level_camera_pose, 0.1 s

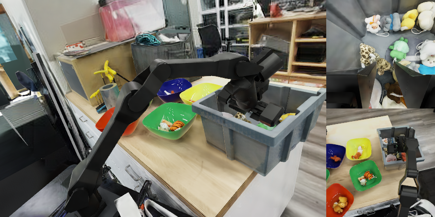R 217 366 525, 28 86 43, 60 19 -78, 32. Camera 465, -10 47 88, 98 21 0
R554592381528586543560519422032

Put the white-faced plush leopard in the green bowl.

R555591381528585544548527416030
